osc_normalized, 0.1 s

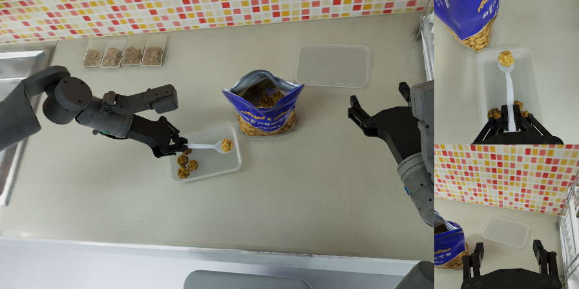R 469 -328 215, 93 25 -27, 26 -96 3, 72. L 436 46 86, 1 -59 -81, -97 -19 12, 8. Camera 147 -205 778, 38 23 -90, 9 -97 -21

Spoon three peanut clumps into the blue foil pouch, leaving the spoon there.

[0.000, 0.000, 0.000, 0.000, 0.000, 0.000, -1.00, 0.015, 0.000, 0.122, -0.010, -0.032, -0.029, 1.00]
